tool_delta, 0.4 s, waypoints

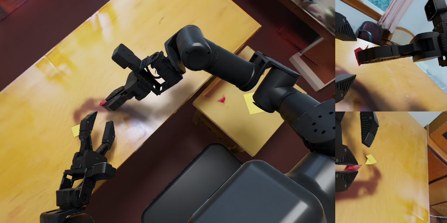R -192 810 212, -74 62 -27, 8 48 87, 11. L -209 805 164, 11 29 95, 54 79 -30, 63. Camera 904, 0 97 23, 100 0 0

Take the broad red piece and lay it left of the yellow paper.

R500498501500500500490 L496496543503500497501
